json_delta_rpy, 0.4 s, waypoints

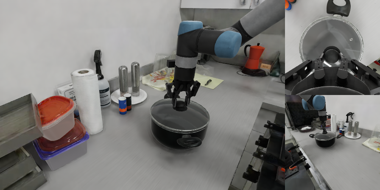R 442 97 164, 0 0 -100, -65 -76 0, 43. Camera 186 667 516, 55 -69 -47, -78 -63 1

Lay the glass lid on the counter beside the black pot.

{"arm": {"position": {"x": -0.1, "y": 0.0, "z": 35.2}, "rotation": {"roll": 0.1, "pitch": 0.0, "yaw": -0.1}, "grip": 0.03}}
